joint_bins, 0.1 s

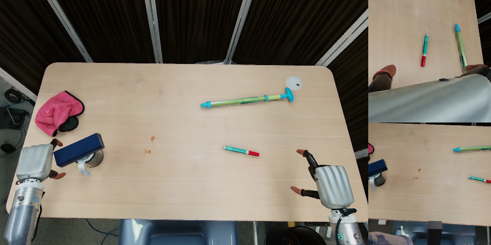R joints 4 -69 3 -90 -91 86 -5, 337 -349 233, 42 57 -70, 87 -3 50, 101, tips -7 70 140, -9 158 141, -20 84 86, -32 86 70, -46 89 58. L joints -19 -67 -10 -120 45 79 48, 342 386 193, 22 -19 -96, 96 22 18, 83, tips 3 76 134, 16 145 142, 21 81 89, 33 83 70, 50 84 62. Camera 217 -14 892, 36 2 -93, 5 -100 0

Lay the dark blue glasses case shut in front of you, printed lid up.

128 128 128 128 128 128 128 255 128 128 128 128 128 128 128 128 128 128 128 128 128 128 128 112 120 117 128 94 140 147 198 128 128 128 128 128 128 128 128 128 128 128 128 128 128 128
